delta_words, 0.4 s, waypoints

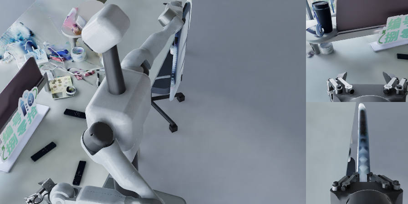R 173 1563 2243, 16 78 61, 97 -1 -23, 17. L -536 1582 1010, -67 58 46, 56 0 83, 89. Camera 1811, 0 71 70, 100 0 0

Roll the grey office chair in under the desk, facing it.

R left 23 down 2 near 1 tipleft 1 close 17
